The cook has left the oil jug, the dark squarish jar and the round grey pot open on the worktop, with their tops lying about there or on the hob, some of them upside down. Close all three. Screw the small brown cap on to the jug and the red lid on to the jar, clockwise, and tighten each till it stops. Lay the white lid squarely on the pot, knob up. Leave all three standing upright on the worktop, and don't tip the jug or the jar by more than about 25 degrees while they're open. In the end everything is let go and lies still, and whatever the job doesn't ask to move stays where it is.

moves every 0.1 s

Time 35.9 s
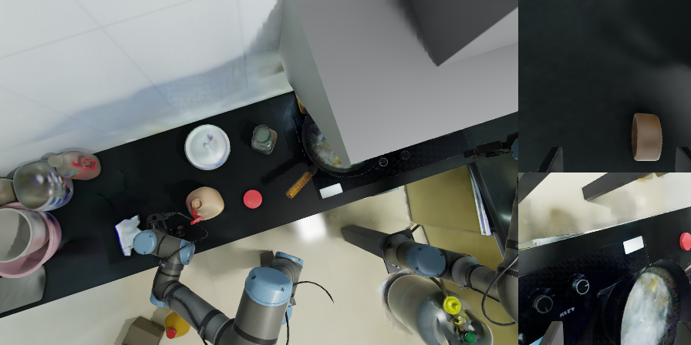C584 R674745288439578484421438498088 L403819217500600500597500523087

L506505491500506500500
L502501497
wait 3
L499504504
L497509508
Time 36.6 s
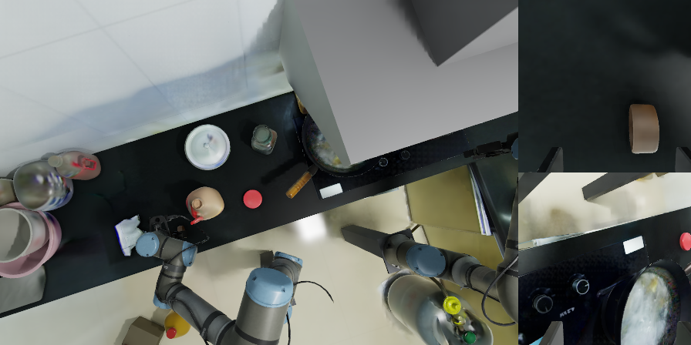C584 R674745288439578484421438498088 L404821216500600500598500517087

L497510508
L498511504
L499513501
L499514500
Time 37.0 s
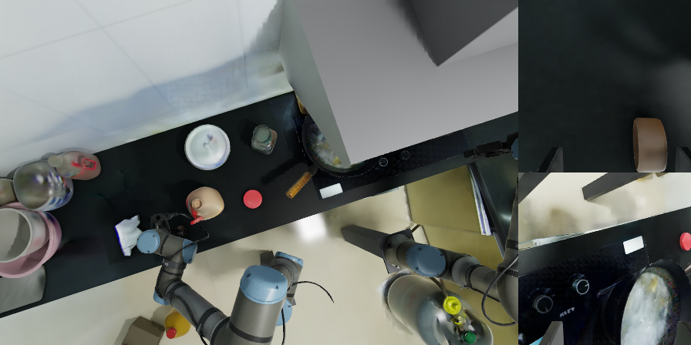C584 R674745288439578484421438498088 L403825217500600500598500517087

L500511500
L497505499
L494503498
L489499498
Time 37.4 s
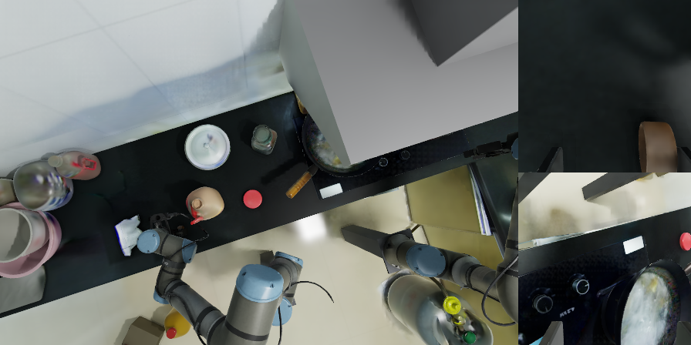C584 R674745288439578484421438498088 L402826217500600500598500517087

L488497498
L487496498
L487498497
L491499498
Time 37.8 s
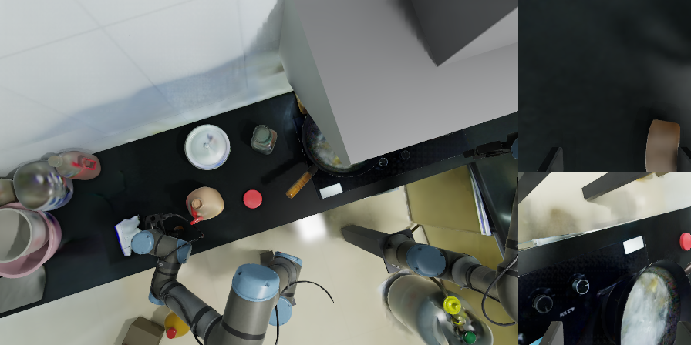C584 R674745288439578484421438498088 L398825216500600500598500517087

L491500498
L492500498
L492500498
L499499499
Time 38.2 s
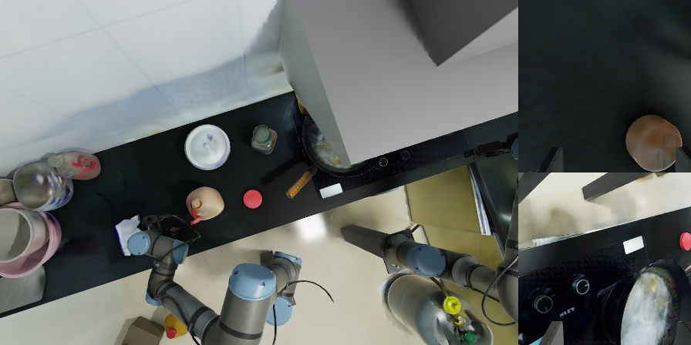C584 R674745288439578484421438498088 L395825216500600500598500517087

L505499499
L507498498
L508498498
L506497499
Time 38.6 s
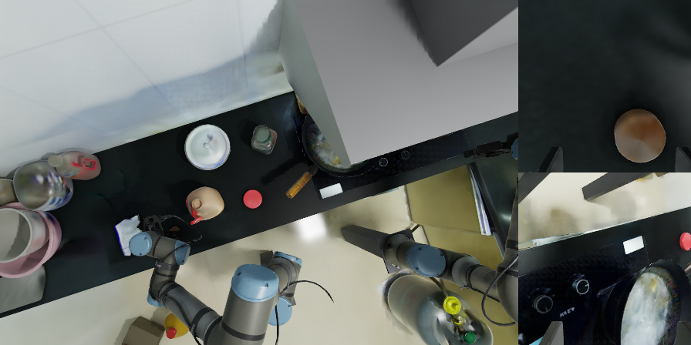C584 R674745288439578484421438498088 L397824215500600500598500517087

L506498499
L504498500
L505499500
L504499500
